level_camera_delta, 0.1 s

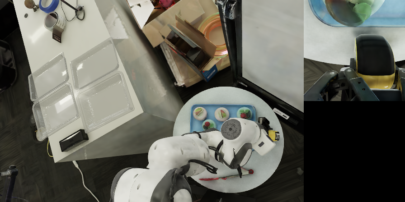R 118 1061 33, 42 91 -4, 10 -1 100, 51. Camera 717, -37 91 19, 93 38 0

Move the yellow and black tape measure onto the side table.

R507504497500500499483
